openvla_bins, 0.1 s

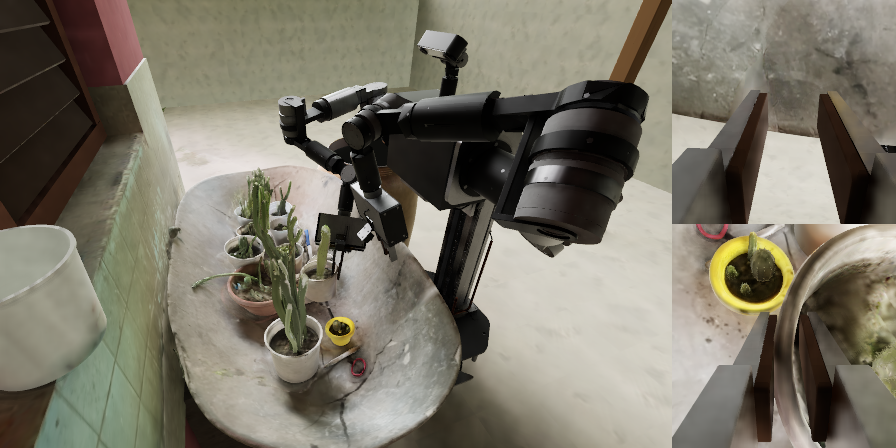R -1 141 915, -14 98 -16, -99 -14 2, 9. L 121 65 747, 29 76 58, -36 -47 80, 20. Camera 791, 0 -83 -56

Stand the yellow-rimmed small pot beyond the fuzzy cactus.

133 118 143 129 122 124 0 119 138 140 123 134 140 69
